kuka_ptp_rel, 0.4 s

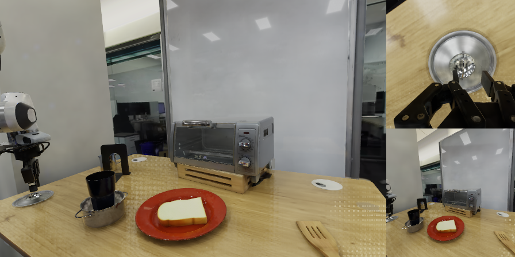R joints 35 34 7 -122 -13 156 86, 414 388 46, 2 0 -100, 55 84 1, 40. Camera 80 -468 326, 88 45 -14, 45 -89 -6

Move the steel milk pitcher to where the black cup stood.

PTP_REL {A1 -0.12, A2 1.88, A3 -1.49, A4 6.22, A5 -1.41, A6 -2.60, A7 -4.76}
GRIP(40.1)
